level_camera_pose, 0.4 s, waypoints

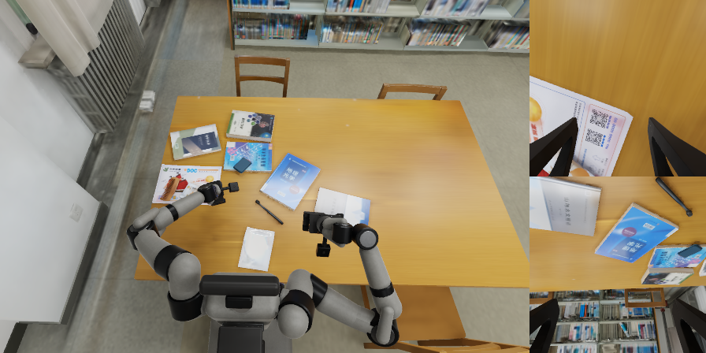R 217 941 396, 1 82 57, -100 -2 5, 89. L -193 1211 621, 10 96 26, 24 23 -94, 57. Camera 1287, 2 85 52, 100 -2 0
R554735349501582557400498505089 L452803405510596526524523406057

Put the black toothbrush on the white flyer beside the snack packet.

L465802402506597522505521402057
